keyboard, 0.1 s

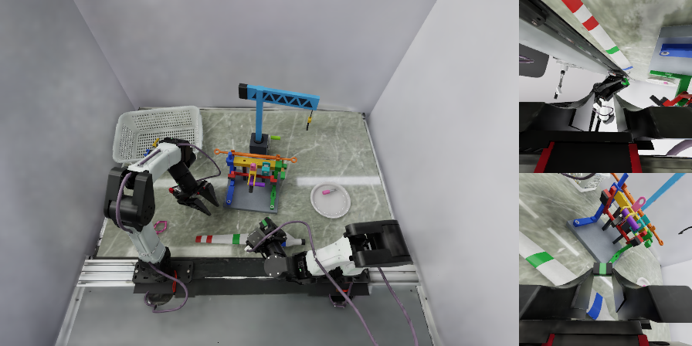R 41 854 291, -42 15 89, 69 -59 42, 36. L -147 811 334, 47 71 -52, 52 25 82, 41. Camera 952, 2 86 50, 100 -2 0

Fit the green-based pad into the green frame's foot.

R> d8 w3 k1 e2 j2 x36 L> d4 f4 i4 q1 j1 x8
